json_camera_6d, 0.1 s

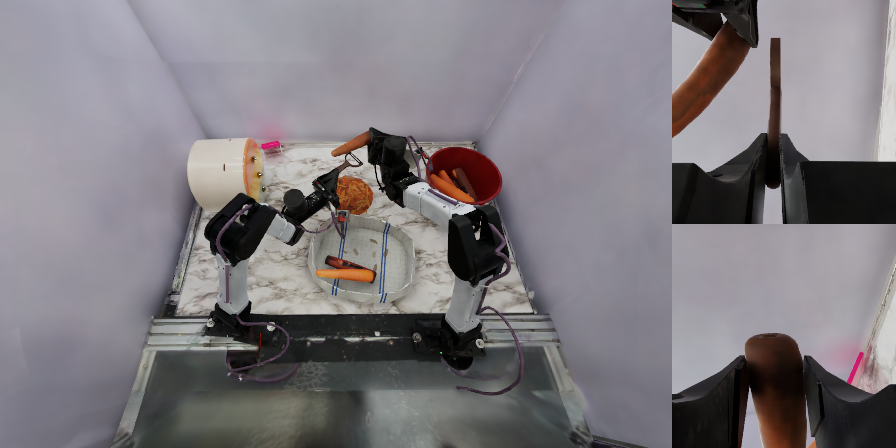R 119 -276 849, 1 -78 63, -7 63 78, 41. L 2 -160 864, 78 -60 19, 10 42 90, 10. Camera 853, 0 -49 -87
{"right": {"position": [0.119, -0.276, 0.849], "rotation": [0.997, 0.050, 0.054, -0.073, 0.627, 0.775], "gripper": 0.041}, "left": {"position": [0.002, -0.160, 0.864], "rotation": [0.616, 0.687, -0.385, 0.101, 0.416, 0.904], "gripper": 0.010}}

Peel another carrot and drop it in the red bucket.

{"right": {"position": [0.117, -0.275, 0.850], "rotation": [0.998, 0.038, 0.052, -0.064, 0.636, 0.769], "gripper": 0.000}, "left": {"position": [-0.002, -0.171, 0.852], "rotation": [0.638, 0.666, -0.386, 0.151, 0.384, 0.911], "gripper": 0.000}}
